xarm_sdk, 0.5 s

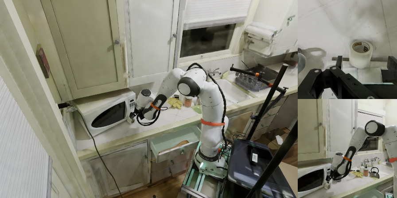R 621 -71 104, 39 -10 -92, 30 95 2, 75. Camera -9 792 1095, 40 -69 -60, -87 -50 0
arm.set_servo_cartesian([621.0, -71.2, 104.0, 178.5, 23.7, 161.9])
arm.set_gripper_position(720)

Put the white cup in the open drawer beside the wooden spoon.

arm.set_servo_cartesian([640.7, -72.1, 104.9, 180.0, 24.7, 165.9])
arm.set_gripper_position(715)
